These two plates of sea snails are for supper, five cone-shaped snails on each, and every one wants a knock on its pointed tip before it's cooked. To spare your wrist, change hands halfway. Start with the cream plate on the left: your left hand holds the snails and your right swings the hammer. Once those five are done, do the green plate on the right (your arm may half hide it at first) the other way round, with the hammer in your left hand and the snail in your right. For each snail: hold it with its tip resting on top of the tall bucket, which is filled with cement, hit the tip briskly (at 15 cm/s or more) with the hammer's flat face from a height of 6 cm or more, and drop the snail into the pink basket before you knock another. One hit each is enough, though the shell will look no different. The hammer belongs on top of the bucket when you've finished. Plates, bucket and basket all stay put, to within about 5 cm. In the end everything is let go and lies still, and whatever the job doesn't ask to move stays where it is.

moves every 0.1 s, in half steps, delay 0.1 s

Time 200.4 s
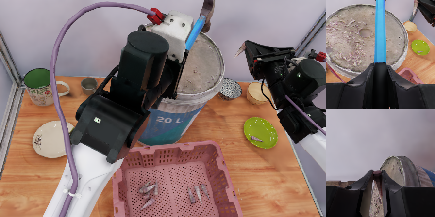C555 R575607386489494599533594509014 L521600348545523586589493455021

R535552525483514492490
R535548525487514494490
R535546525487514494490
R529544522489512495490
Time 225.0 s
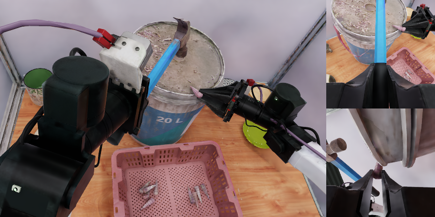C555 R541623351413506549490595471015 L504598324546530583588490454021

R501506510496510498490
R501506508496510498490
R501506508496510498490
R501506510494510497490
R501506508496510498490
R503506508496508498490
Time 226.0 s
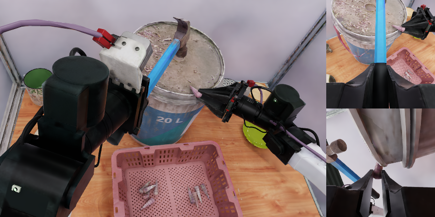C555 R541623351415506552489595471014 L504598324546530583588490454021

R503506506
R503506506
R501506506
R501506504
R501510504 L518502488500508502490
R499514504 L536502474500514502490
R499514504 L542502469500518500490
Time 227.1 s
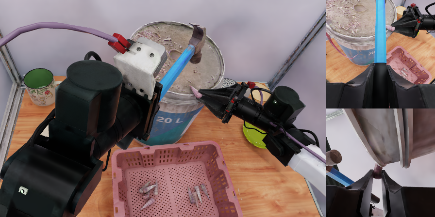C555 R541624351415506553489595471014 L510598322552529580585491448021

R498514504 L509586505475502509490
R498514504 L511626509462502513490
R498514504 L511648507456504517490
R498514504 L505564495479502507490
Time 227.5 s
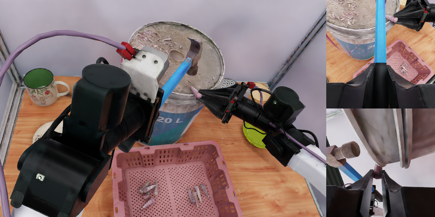C555 R541624351415505553488595472014 L511608324551539576585489449021

R498514502 L503476480504504499490
R499496496493498495490 L498412469520502488490
R499478490489500493490 L497376463531500482490
R502466482491500493490 L512382483523490461490
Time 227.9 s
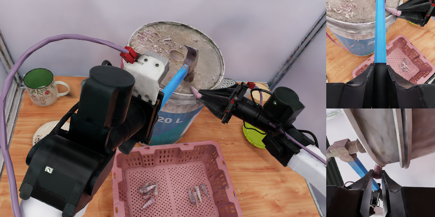C555 R541624351415506553488595471014 L511608324551539577585489449021

R505456474495498495490 L528414504509484445490
R511452461 L538450519494480433490
R513444445502496498490 L543470524487478428490
R515440431506494499490 L541482523483480425490
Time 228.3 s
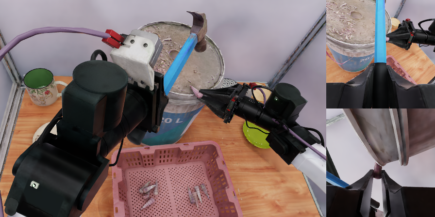C555 R542624351417513554491593465014 L514595325552521583584472454021

R514436419508492501490 L538480521485480424490
R513436415512490502490 L532474518490480420490
R513438415516490504490 L528468516492480418490
R517446413516490504490 L527468513494484419490
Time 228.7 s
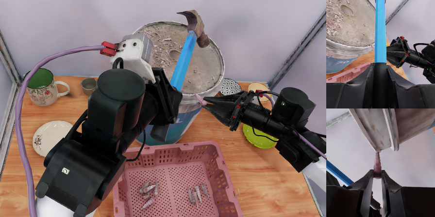C555 R545624344419520555495591460014 L521599331549516586575442468021

R519454412514490504490 L526468515496486419490
R527466401512492502490 L524476517496486421490
R532472391512492500490 L526482517494488423490
R538502378509492491490 L524490517493490425490
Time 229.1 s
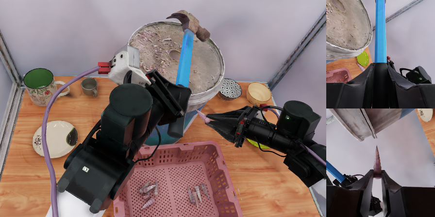C555 R548631334420529552501588453014 L526602335546506589553418479021

R542528374504494486490 L522494519495492429490
R540562390497496475490 L518502518496492435490
R536584408492496469490 L516506518496494439490
R527594443491498461490 L516512518497494445490
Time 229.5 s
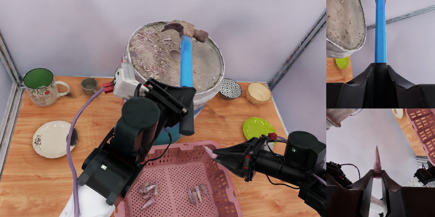C555 R555645316425545548514583445014 L530608340542500591528405488021

R520602466489498456490 L516518518496496453490
R507602495490498450490 L514526516497496461490
R496602518492496449490 L514534516496498469490
R481598538496494451490 L511546509497498479490
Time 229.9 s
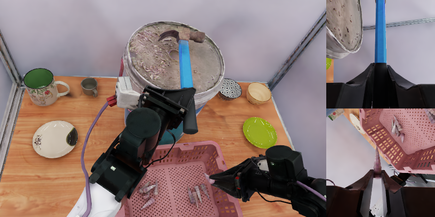C555 R560668310443572540537566434014 L532612343539495592507401491021

R469592555498492453490 L510556503498500488490
R458558561504490466490 L508554499499500494490
R447518566510488481490 L509550495498500498490
R446470560518490502521 L509536495498500500490
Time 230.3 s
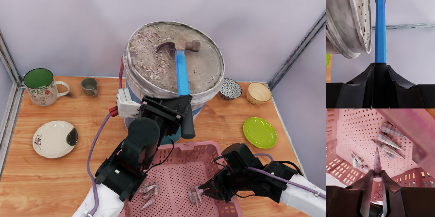C555 R561696312474593524558535427014 L532622345538496592502400495021

R450446548521492513521 L509526495
R455432537522494521519 L507516495500500500540
R453428534521496523500 L507512495500500500540
R454430532521496523500 L506514497498500502536
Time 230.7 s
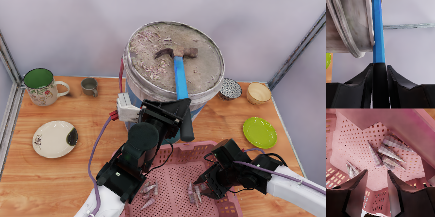C555 R560699315479595523562531428033 L532622344538491592499400491040

R454428532521496523500 L508550499483500510500
R456434531519496523500 L510568501476502513500
R466446526516498520500 L512574503474502515500
R478466515510498513500 L512574503474502515500
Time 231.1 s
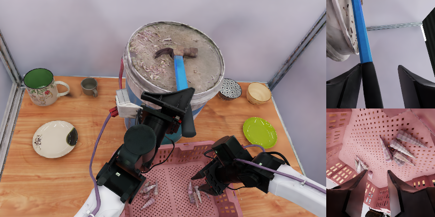C555 R557694318474592528561538431033 L532617344537483592495401484060

R508466501501500504500 L510574503474502515500
R534458490492500497500 L510572503476502515500
R555436481489500495500 L508566503476502513500
R568422474485500490500 L508558501478502513500
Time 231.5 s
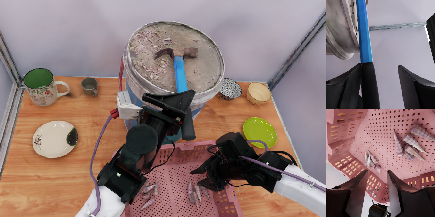C555 R555687319470590532560544433033 L533619344537487592497401487060

R574420471485500490500 L483550488482502512500
R571424469483498490500 L461542475485502508500
R566430470485498490500 L435536459487502506500
R562432474485498492500 L419532453489502507500
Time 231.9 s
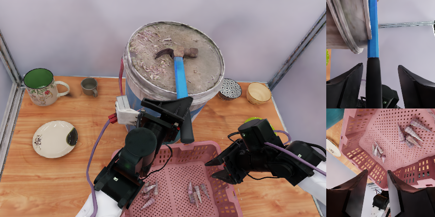C555 R562670319468589533559546433033 L531623341538493592500400492060

R546442484491498495500 L417530453489502507500
R535452492494500497500 L425536454487504506500
R525480491492500497500 L442536464487504506500
R519500490489500495500 L455538476487502504500
